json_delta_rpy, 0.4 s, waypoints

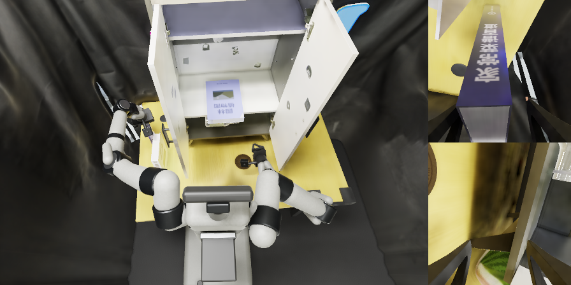R 423 -225 126, 88 16 -46, 43 19 88, 56. L 534 374 251, 21 12 -97, -40 91 2, 62. Camera -176 11 1321, 48 -1 -88, -3 -100 -1

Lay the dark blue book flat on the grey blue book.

{"left": {"position": {"x": 3.7, "y": -5.7, "z": -17.1}, "rotation": {"roll": -1.3, "pitch": -0.2, "yaw": -0.6}, "grip": 0.04}}
